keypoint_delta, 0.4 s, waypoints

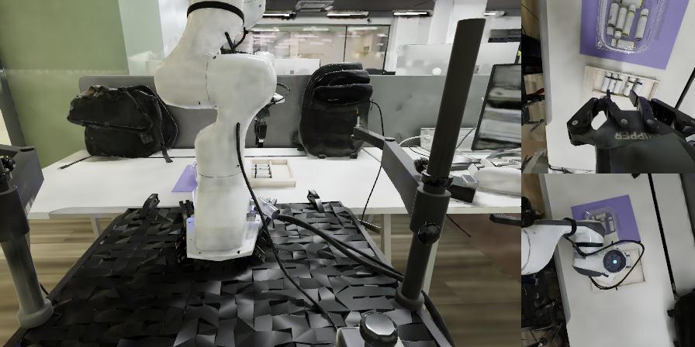R -7 297 1156, -7 100 -3, -19 2 98, 48. Camera 443, 0 35 94, 100 0 0

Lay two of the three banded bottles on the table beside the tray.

R509546517500501508521500502
